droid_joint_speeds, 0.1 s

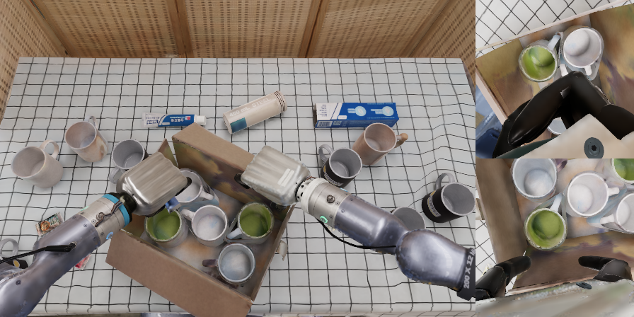R joints 51 -61 38 -108 -20 10 -76, 398 -58 229, -11 14 -98, 57 82 5, 51, tips -2 90 125, -12 132 144, -22 76 95, -35 84 77, -53 81 72. L joints -70 -50 -6 -122 33 38 50, 385 122 224, -7 -5 -100, 72 -69 -2, 24, tips -5 94 113, 11 121 138, 20 79 90, 36 82 80, 49 81 62. Camera 220 -11 864, 37 0 -93, 2 -100 1

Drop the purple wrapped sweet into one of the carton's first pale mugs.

[-0.59, 0.33, 0.15, 0.01, 0.09, -0.10, 0.16, 0.48, 0.000, 0.000, 0.000, 0.000, 0.000, 0.000, 0.000, 0.000, 0.000, 0.000, 0.000, 0.000, 0.000, 0.000, 0.000, -0.21, -0.92, 0.06, 0.41, -0.15, 0.20, 0.08, 0.81, 0.000, 0.000, 0.000, 0.000, 0.000, 0.000, 0.000, 0.000, 0.000, 0.000, 0.000, 0.000, 0.000, 0.000, 0.000]
